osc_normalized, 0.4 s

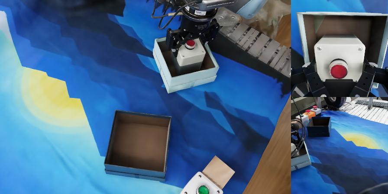R 264 108 74, 0 -1 -100, 83 -56 1, 76. Camera 780 327 755, -40 -28 -87, -62 79 3

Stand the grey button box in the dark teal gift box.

[0.230, 0.048, 0.526, 0.000, 0.000, 0.000, 0.19]
